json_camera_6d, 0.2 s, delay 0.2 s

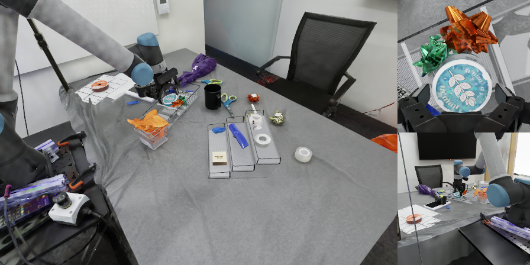R -143 -168 1018, 21 70 69, -73 58 -36, 85. Camera 611, -6 -74 -67
{"arm": {"position": [-0.143, -0.168, 1.018], "rotation": [0.650, 0.424, -0.631, -0.730, 0.579, -0.362], "gripper": 0.085}}

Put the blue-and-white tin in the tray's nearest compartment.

{"arm": {"position": [-0.143, -0.166, 1.022], "rotation": [0.650, 0.425, -0.630, -0.731, 0.577, -0.364], "gripper": 0.085}}
